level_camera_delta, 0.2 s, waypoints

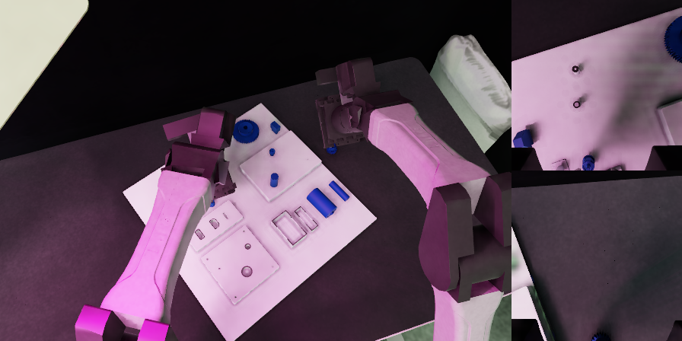R 173 719 454, -12 85 52, 97 0 22, 36. L -85 705 319, -14 89 43, 94 -2 35, 28. Camera 757, 0 88 47, 100 0 0

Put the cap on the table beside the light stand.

R457451514508482503501 L494527496495500500500
